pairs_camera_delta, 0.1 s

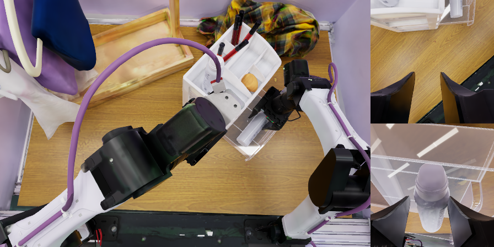R 255 -12 817, -18 19 96, 75 66 1, 54. L 24 26 527, 44 -24 87, 69 70 -16, 38. Camera 826, 1 -24 -97

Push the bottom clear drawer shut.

R: position x=+0 y=+1 z=-33 rotation rx=-1.8 ry=-1.6 rz=-0.7 grip=+1 | L: position x=+0 y=+0 z=+0 grip=+1
